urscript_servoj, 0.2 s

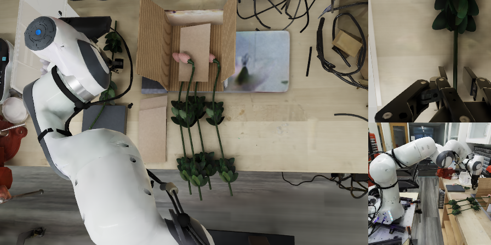R joints 17 67 17 -52 -20 123 -144, 730 345 23, 9 0 -100, -4 -100 -1, 29. Camera 469 -8 865, 12 15 -98, 2 -99 -15
servoj([0.3013, 1.1749, 0.2894, -0.9131, -0.3519, 2.1474, -2.5197])
rq_move(171)

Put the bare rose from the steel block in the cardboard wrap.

servoj([0.3092, 1.1825, 0.2805, -0.8998, -0.3480, 2.1365, -2.5178])
rq_move(178)
